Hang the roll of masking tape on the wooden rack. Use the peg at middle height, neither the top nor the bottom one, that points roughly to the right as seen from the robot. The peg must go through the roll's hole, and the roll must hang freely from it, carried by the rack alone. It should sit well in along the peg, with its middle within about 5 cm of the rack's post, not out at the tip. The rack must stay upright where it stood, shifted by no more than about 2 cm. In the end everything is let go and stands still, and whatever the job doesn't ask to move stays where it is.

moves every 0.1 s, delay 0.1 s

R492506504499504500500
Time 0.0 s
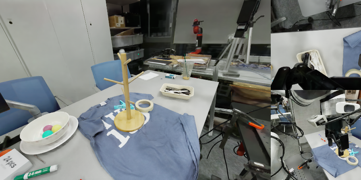C527 R597507360510598514430517431088e670426262

R484511508498508501500
R470521515495514502500
R457528521493519503500
R447534527491524503500
R441537532490526502500
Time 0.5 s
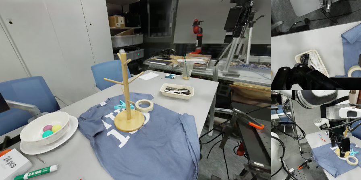C527 R591513363509599510421513440088e663421268

R438539534490527502500
R437540536490528502500
R436540536490528502500
R437540536490528502500
R437540535490528502500
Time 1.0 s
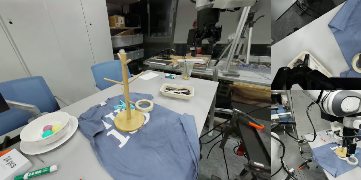C527 R571527372506600497405504468088e640415291

R437540535490528503500
R437541534490528503500
R437542534491528503500
R437543533491527503495
R437545533491527503495
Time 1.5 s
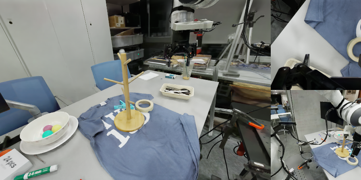C527 R551542382499599484400499501087e620420311

R438547532491528504492
R440548532491528504495
R442550532490528504489
R443552531490528504493
R444555531490528504486
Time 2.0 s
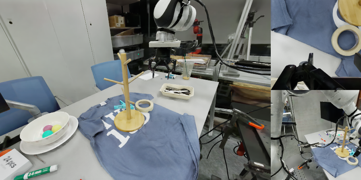C527 R532559391488596476406497534073e604433327

R445557531491528504491
R447557530491527505485
R448556530491527505492
R455546526492523505490
R461537523494519504500
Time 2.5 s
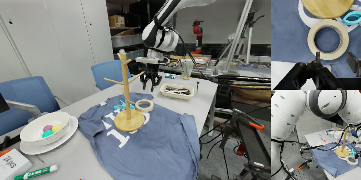C527 R516580399477593472422499563053e592451339

R472521517496513503500
R480508512497508503500
R486499508498505503500
R490495506498503503500
R492495504498503502500
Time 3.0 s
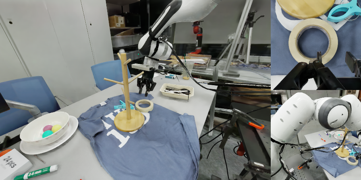C527 R509588403472592473430500571049e589461344

R493496503498503502500
R495498501498502502500
R497500500
hold
hold
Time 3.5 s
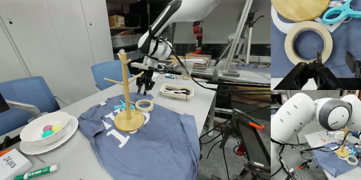C527 R507587404469591472432499573049e589461345

hold
hold
hold
hold
hold
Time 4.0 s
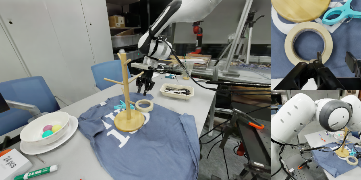C527 R507587404469591472432500573049e589462345

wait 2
R497507494
R493515489
R491522487
R491526488
R491525493
R492522497
R492517500503500500500
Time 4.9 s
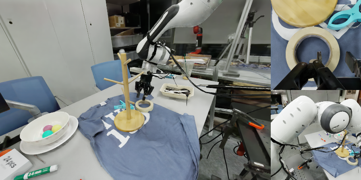C527 R505594399470590469431502572049e587465345

R493514502503500500500
R493512503503501500500
R493512503503501500500
R493513502503501500500
R493512502503501500500
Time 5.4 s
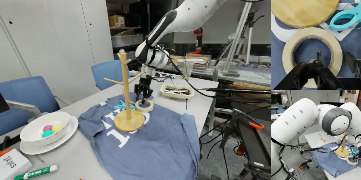C527 R504598398470590469431502572049e586468345

R494510502503501500500
R495507503503501500500
R496504504503501501500
R496503505503501501500
R497503504503501500500
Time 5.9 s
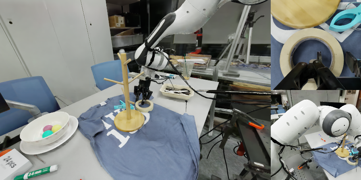C527 R503600397470591470431502572049e585470345

R498503503
R498502501501501500460
R499502501501501500460
R500501501500501500460
R501500501500500500466
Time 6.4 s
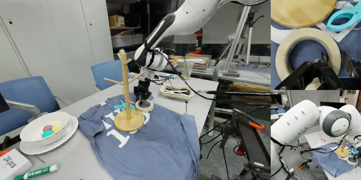C527 R502601398470591472431500573029e585470345

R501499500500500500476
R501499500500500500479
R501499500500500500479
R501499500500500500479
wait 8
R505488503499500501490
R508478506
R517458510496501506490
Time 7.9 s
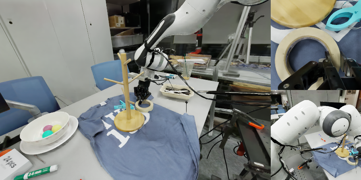C527 R502600399469591472432499573021e586469346

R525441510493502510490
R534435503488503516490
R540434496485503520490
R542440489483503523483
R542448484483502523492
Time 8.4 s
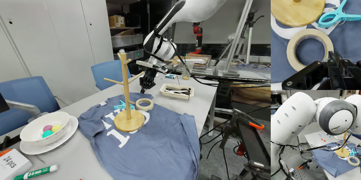C527 R510584406453582467437496578004e596460349

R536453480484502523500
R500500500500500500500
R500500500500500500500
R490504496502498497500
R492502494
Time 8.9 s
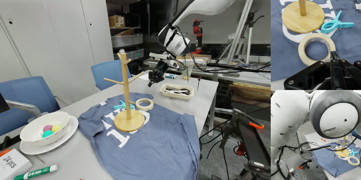C527 R519574407440570461442495581000e607454353

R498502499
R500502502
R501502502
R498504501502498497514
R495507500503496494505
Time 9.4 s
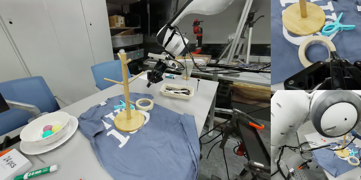C527 R517574406440570461441495581001e606454352

R489512499507494490511
R484516497509492487500
R480519497512490485517
R478521497513488483510
R479522498514488483518
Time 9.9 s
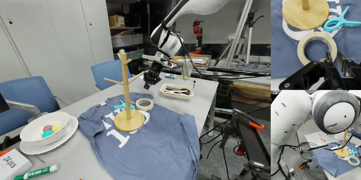C527 R514578405453580463434495575021e601456350

R480523500514488482511
R481523501514488483517
R483522503513489484509
R486519504511491487512
R489516505509492489500
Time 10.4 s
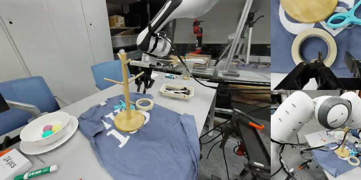C527 R506584402475593472423498564045e589460344

R495511506506495493500
R499508507503497495500
R502505506501498497500
R503503505
R503503502
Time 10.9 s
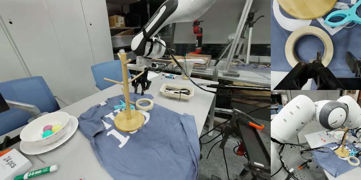C527 R503587403482596478421499561049e585464342

R503502500
R502502499
R502502499
hold
hold
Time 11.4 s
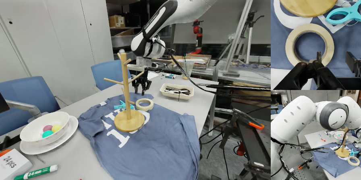C527 R504587404484596477420501560049e584465342

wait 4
R499508498
R497517496
R496525494
R494527495
R492526497
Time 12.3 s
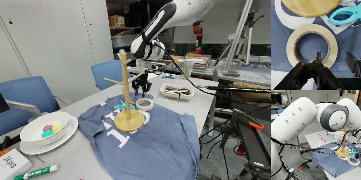C527 R505591402485596476419503559049e583467342

R491521499502501502500
R491516500502501503500
R491513500502502503500
R492511500501502503500
R492510500501502503500
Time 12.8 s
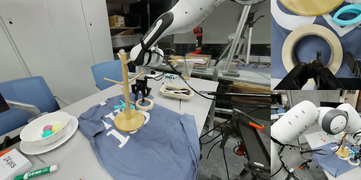C527 R504599400486596477419503559049e581471342

R491510500501502503500
R491509500501502503500
R491506500501501503500
R491504500500501503500
R492502501500501503500
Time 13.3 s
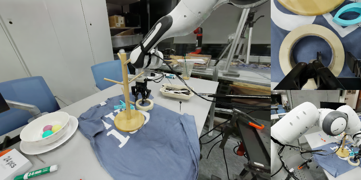C527 R504601400487596477419503559049e581473342

R493501501500502503500
R494501500500502503500
R494501500500502503500
R494501500500501503460
R495501499500501503460
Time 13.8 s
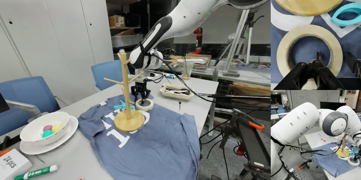C527 R503602400486596478419502559047e581473342

R497500500500501502460
R499500500499501502464
R501499499499500501475
R501499499500500501479
R501500499500499500479
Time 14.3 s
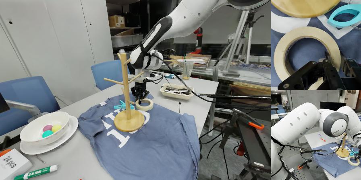C527 R502602401484596477420500560021e581474343

R501500498500499500479
R501500498
R501500498
R501500498
hold
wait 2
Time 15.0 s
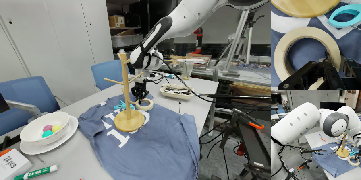C527 R502602401483596477420500560021e581474343

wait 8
R503489502499501500490
R504479504499501501490
R510460508496502505490
R516443512493503509490
R526436510489505514490
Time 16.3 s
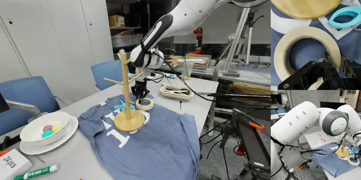C527 R502599401481595476421499561021e583471343

R533434506485507517490
R537440500484507518490
R538446496483507519490
R534450492483507520490
R530452490483507520490
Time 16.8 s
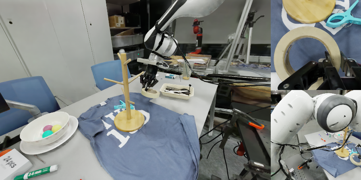C527 R513580404459584464428494569021e597457348

R524453489484507520490
R519452489484507520490
R512452488485508520490
R508452488485508520490
R502452487485508520490
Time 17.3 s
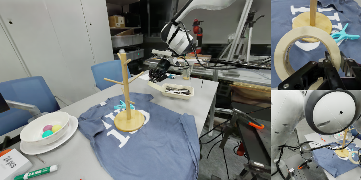C527 R521567400436562455438492578021e611450351

R499452486484508520490
R493452485484508521490
R490453484485508521490
R487453483485508521490
R486453483485508521490
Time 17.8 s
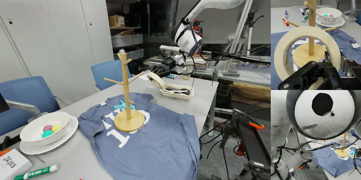C527 R519554393418534454449494586021e619447352

R486454485485507520490
R487455486486507519490
R490460491489506516490
R492465495491505514490
R497472500494503510490
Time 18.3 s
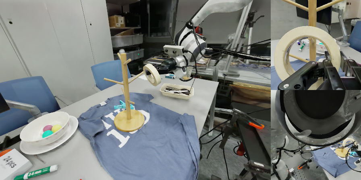C527 R513543385409508459459500591021e623447353

R499478505497501506490
R501482508498500504490
R501483510499500503490
R501483510499500503490
R501483510499500503490
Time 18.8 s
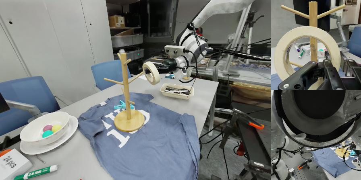C527 R512541383408502460460501592021e624446353

R501486509
R500490508
R499494505
R498498502
R498501499
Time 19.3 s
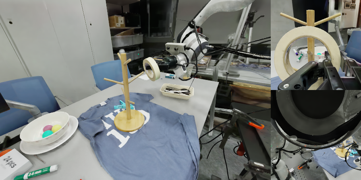C527 R512537386408500461461500592021e625446353

R499502499
R500503499
R500503499
R500503499
R500503499
R500503499
R500503499
R500503499
R500503499
R501503500
R501503500
R501503500
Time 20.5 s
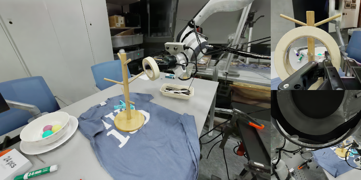C527 R512536385408500460460501592021e625446353

R501503501
R500502501
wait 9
R492506496
R485512493
R475518488
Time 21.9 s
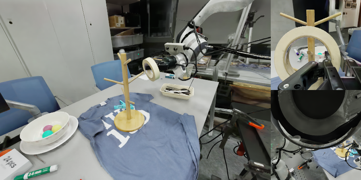C527 R512537385408500460460501592021e624447353

R468522486
R464523486
R465520489500502503490
R470515493500503503490
R475511497500503503490
